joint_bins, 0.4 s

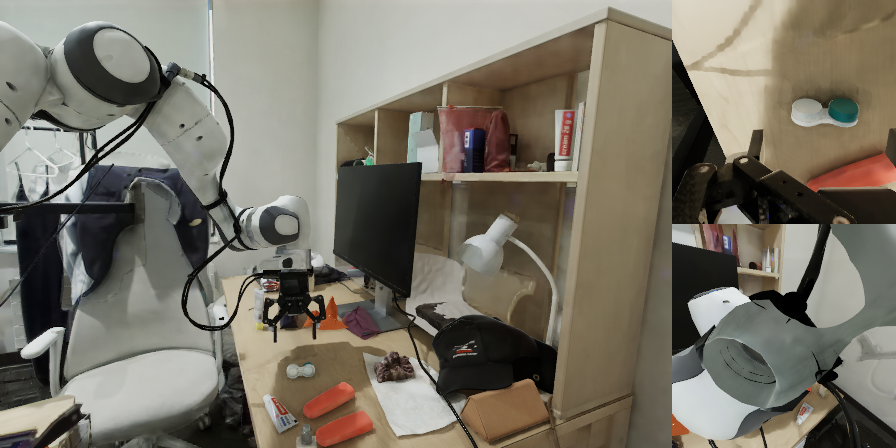R joints 41 36 -21 -107 2 131 133, 563 185 79, -10 -23 -97, 94 -35 -1, 88. Camera 234 -486 461, 54 83 -13, 84 -55 2

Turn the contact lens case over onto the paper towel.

137 160 123 176 115 75 141 254
